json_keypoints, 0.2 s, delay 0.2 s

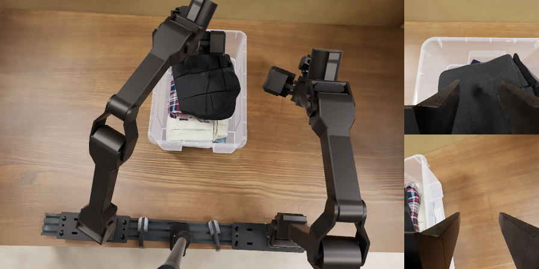R 368 -254 235, 61 -1 -79, -24 -95 -18, 43. L 505 27 210, 59 0 -81, 1 -100 1, 39. Camera -13 -19 930, 32 0 -95, 5 -100 1
{"right": {"points": [294.2, -252.2, 329.8, 375.3, -223.5, 240.5, 360.1, -283.5, 229.5]}, "left": {"points": [434.3, 27.8, 307.4, 505.2, -2.4, 210.8, 504.7, 56.9, 210.1]}}

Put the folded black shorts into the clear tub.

{"right": {"points": [294.3, -252.2, 329.7, 375.5, -223.8, 240.3, 360.2, -283.5, 229.4]}, "left": {"points": [421.6, 30.0, 329.8, 496.9, -2.3, 237.1, 496.5, 57.6, 235.4]}}
